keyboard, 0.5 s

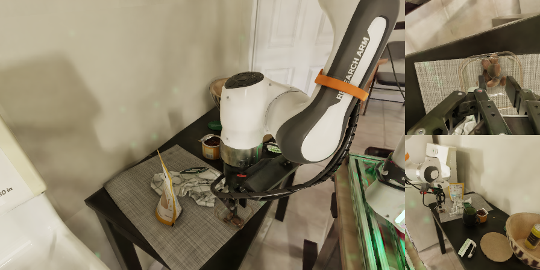R 73 473 390, 1 100 0, -79 1 -62, 31. Camera 542, -2 54 84, 100 4 0

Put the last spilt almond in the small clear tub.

-
